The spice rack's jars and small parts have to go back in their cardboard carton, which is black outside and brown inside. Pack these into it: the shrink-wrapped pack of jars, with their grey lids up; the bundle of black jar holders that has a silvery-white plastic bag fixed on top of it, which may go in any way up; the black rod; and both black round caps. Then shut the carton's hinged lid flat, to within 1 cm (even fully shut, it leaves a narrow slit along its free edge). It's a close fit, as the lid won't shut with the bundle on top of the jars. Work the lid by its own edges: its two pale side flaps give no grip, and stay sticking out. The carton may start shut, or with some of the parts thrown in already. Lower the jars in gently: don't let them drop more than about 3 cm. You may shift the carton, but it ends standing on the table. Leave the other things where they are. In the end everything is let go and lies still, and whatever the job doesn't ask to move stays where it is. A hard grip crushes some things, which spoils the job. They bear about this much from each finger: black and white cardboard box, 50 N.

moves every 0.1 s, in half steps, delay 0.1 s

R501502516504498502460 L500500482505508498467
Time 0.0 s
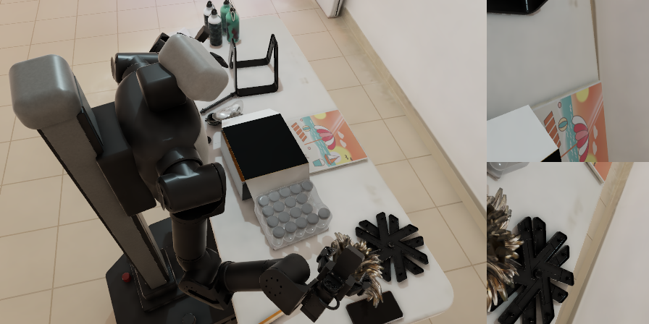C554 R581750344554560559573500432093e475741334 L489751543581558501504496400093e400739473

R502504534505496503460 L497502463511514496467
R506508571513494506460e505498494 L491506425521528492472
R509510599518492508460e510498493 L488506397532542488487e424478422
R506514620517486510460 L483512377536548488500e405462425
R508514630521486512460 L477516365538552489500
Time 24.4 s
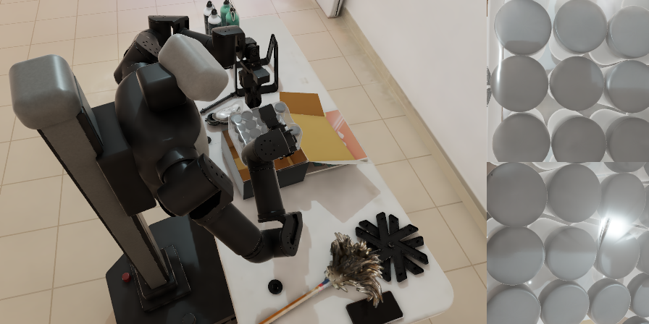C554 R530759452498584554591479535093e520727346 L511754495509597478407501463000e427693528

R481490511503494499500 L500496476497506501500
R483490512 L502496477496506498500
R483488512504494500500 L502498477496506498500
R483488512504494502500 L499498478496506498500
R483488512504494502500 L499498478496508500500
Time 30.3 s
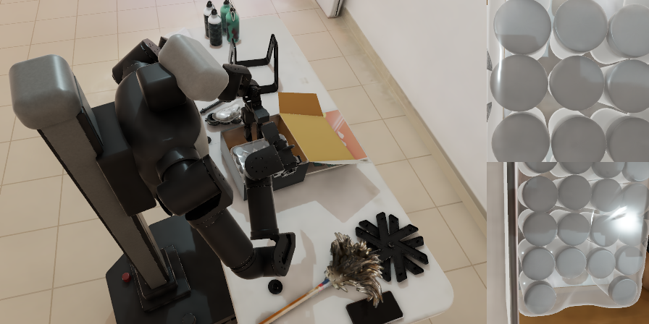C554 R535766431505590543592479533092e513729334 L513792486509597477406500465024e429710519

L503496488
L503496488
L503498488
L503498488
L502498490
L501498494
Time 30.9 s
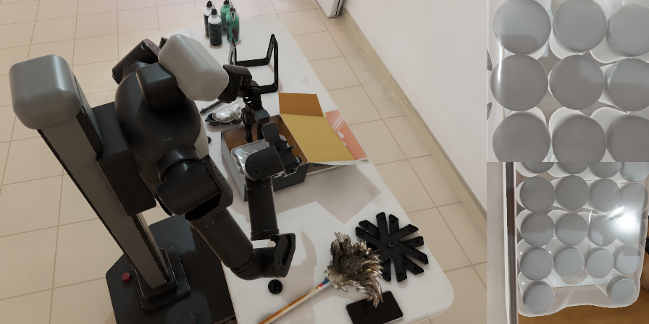C554 R535766431505590543592479533092e513729333 L513792485509597477406500466024e430711519

L502498496
hold
hold
hold
hold
R499486493500500500460 L498482504
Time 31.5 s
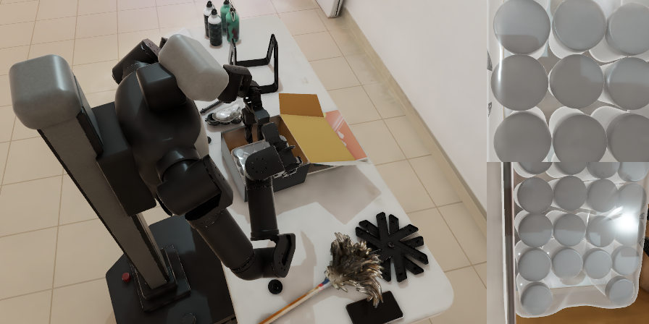C554 R535766431505590543592479533092e513728332 L514792484509597477406500466024e430710519

R500472487500500500460 L497466507
R502478453497496501460 L495428520
R502492419495492502473 L492400532
R503520391492494503488 L475404559512522493540
R500538383492494503495 L452422575521546488540
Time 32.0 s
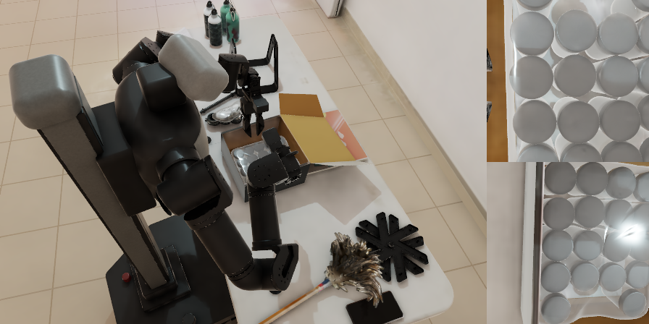C554 R534764419501591541591482538048e512724322 L511776486508597476404501471029e426704523

R497548375489494504500 L428470588528562487540
R499550376489494504500 L423504590532574484536
R499550376491494505500 L411530586533576487524
R500552372489496504500 L410536588533574487514
R502552368488496503500 L411544586532574488505
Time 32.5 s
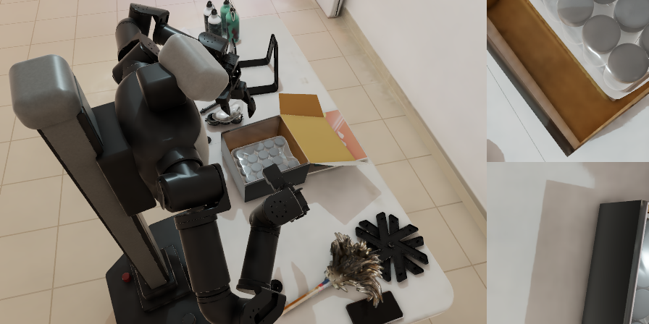C554 R533775390495594535588487547045e496711296 L496772504515599493409516537085e407682529

R499552371489494506500 L413550583534574489500
R497554370489494506500 L417550578532572488500
R499554369489496506500 L417548574529572489500
R497550375489496504500 L427540565526558492500
R499548380489496504500 L436534552522546495500
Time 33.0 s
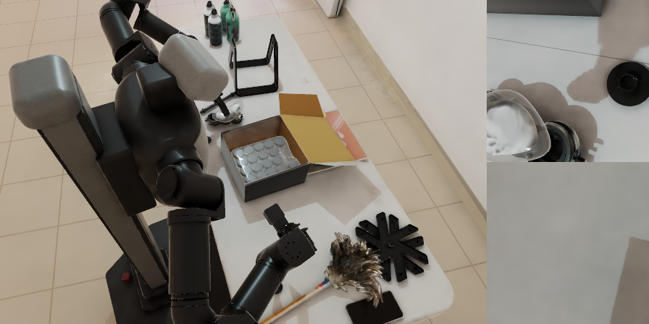C554 R533787359490596526584494555045e484696284 L479783521529595505457508590088e396667527

R497540402491498505500 L458522533513532495500e497464496
R501532419492498503500 L467516522508520497500e503472499
R501522445 L483508517506510501500
R503516461 L490502511
R502508481 L499498511
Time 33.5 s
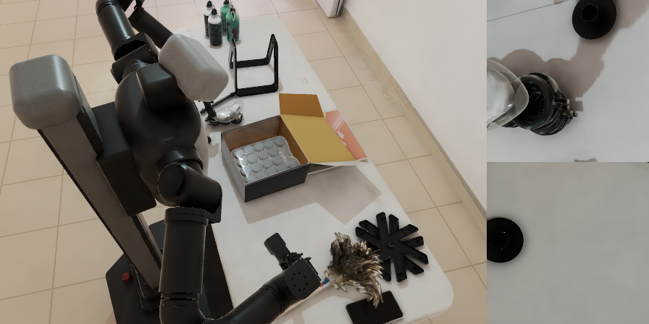C554 R532795340486597521582499558045e479693282 L471788526534594506479501598088e394661526

R502504492 L500498509
L500500509
L500500509
L498500508
L500500504
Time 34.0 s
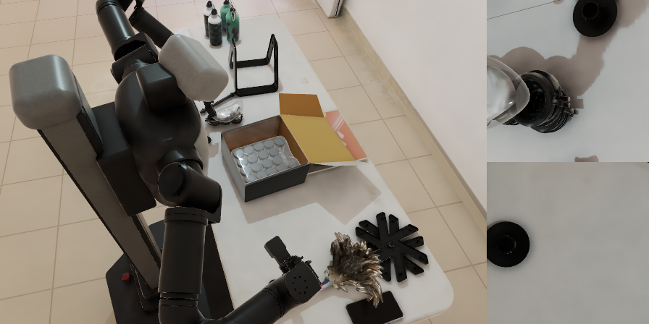C554 R532795338486597521582499558045e478693282 L471787527533594507478500598088e395661526

hold
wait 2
R496514505
R490528511
R489540515
R491546514
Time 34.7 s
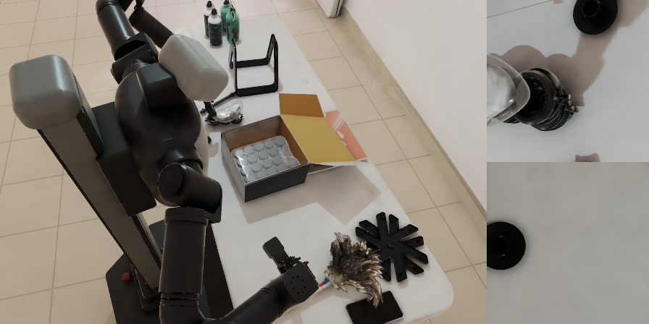C554 R531801340487597521582499557045e479694282 L471787528533594507478500598088e395661526

R494540508
R497530505
R503516504500500500460
R504504502500500500460
R504498502500500500465
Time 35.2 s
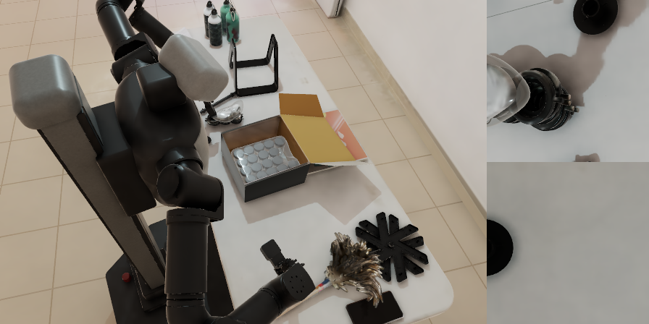C554 R530807341486597521582499557028e481697284 L471787528533594507478500598088e395661526

R504498502500500500481
R502498501500498500481
R502498501500498500481
hold
hold
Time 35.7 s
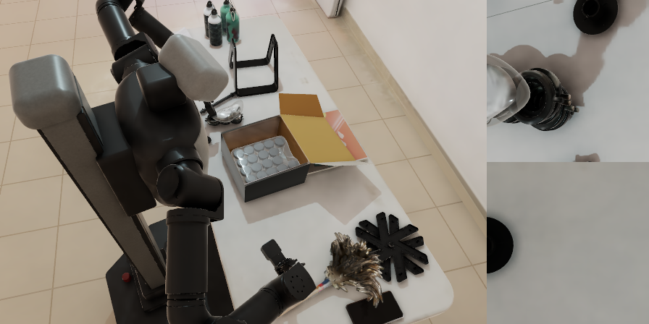C554 R530807341486597521582499557020e482697284 L471787528533594507478500598088e395661526

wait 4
R500484504
R501468512
R505446542
R504432566
R510434602
R514446621
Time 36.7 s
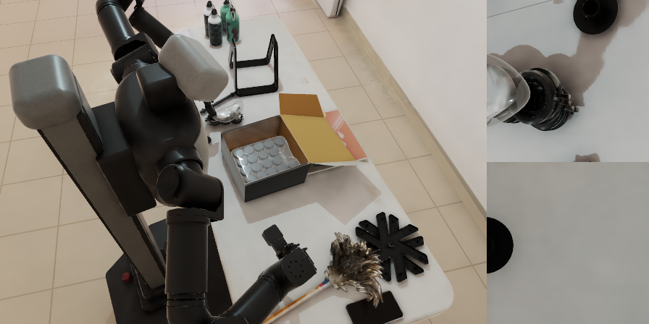C554 R531796350486597520582501557020e484698285 L471787528533594507478500598088e395661526

R512452634
R513452637
R515452637
R513452641
R513454641
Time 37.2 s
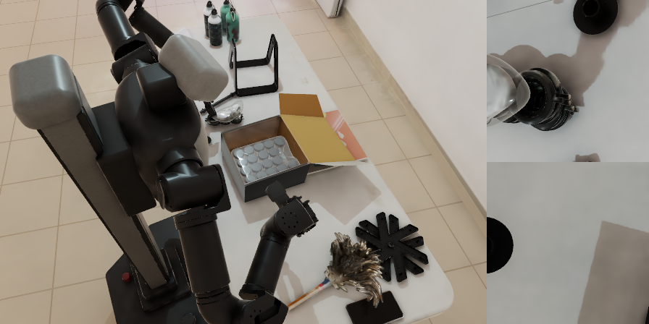C554 R534784384485597519582501557020e501712301 L471787528533594507478500598088e395661526

R514454639
R515454637
R516454636e582516622
R514458635e582498622
R515462633
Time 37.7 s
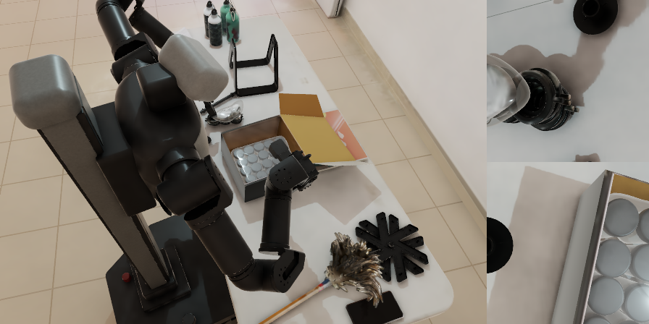C554 R536774414485597520582501557020e515724327 L471787528533594507478500598088e395661526

R514472635
R514482635
R513504623e532474615
R511520613e523470601
R509538566
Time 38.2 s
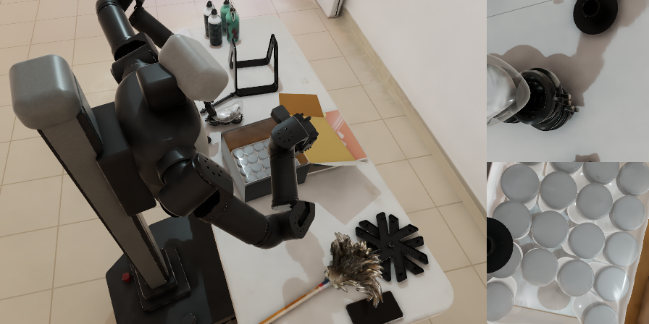C554 R539771446486597521582500557020e526721356 L471787528533594507478500598088e395661526

R502552534
R498550508
R493536501e504496500
R496518500500500500518e510490498
R504504497498500499518
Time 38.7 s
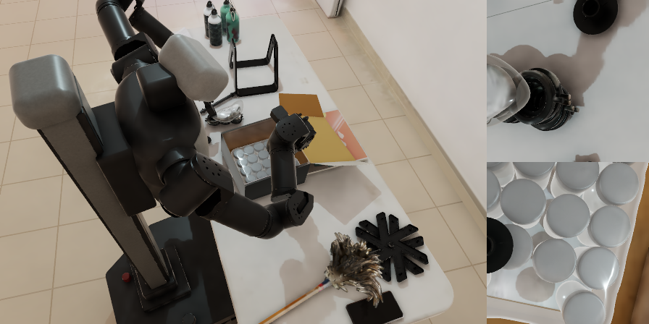C554 R539781453486597521582500558021e525721363 L471787528533594507478500598088e395661526

R501498503500500500515
R501500503500502500507
hold
hold
hold
